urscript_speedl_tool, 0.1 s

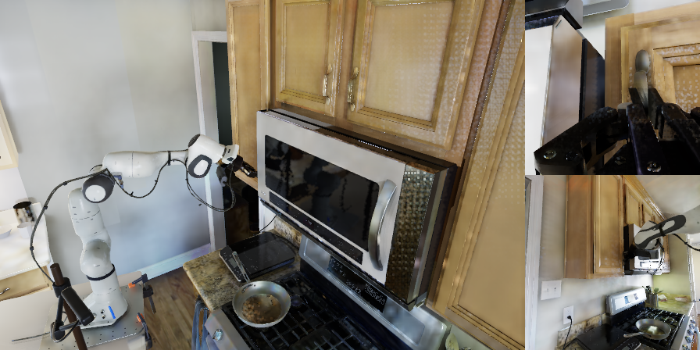R -22 633 1399, 78 58 22, -27 0 96, 13. Camera 1243, -1 41 91, 100 1 0

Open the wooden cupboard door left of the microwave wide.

speedl(in_tool([0.068, -0.013, -0.089, 0.00, 0.00, 0.00]), a=5)
rq_move(254)
